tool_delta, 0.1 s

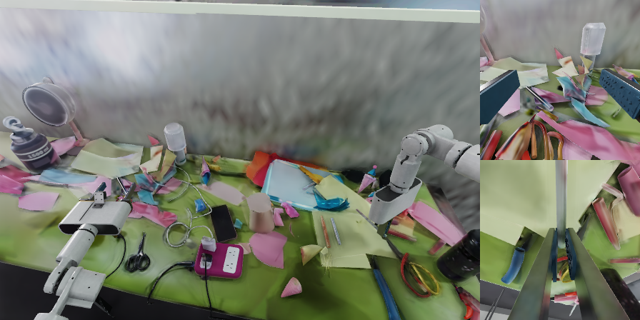R 463 656 402, 10 98 -14, 88 -2 48, 8. L -414 584 523, 0 13 99, 100 1 0, 94. Base. Camera 730, 0 66 75, 100 0 0

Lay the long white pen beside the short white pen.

R516472503505500522492 L500500500500500500500 B500500500
